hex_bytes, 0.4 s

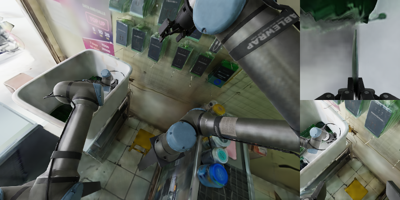R 129 227 515, -20 88 43, 92 2 40, 88. L -200 962 837, 17 92 36, 37 -40 84, 9. Camera 663, 15 80 59, 98 -19 0

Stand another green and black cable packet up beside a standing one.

8008008008008008000037FA78D6F985F804803FFF
